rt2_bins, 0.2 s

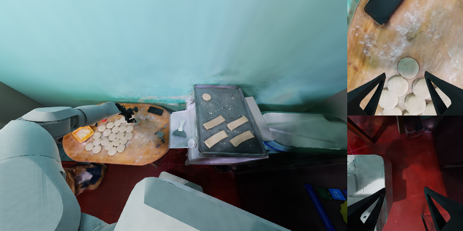R 43 -382 -237, 35 0 -94, 0 -100 0, 89. L 491 601 71, 24 -25 -94, -75 -67 -1, 89. Base. Head 18 58. Camera 141 73 925, 50 18 -85, 33 -94 -1

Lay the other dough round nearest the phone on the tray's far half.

0 128 128 128 128 128 128 3 128 128 123 128 127 128 1 128 128 128 128 128
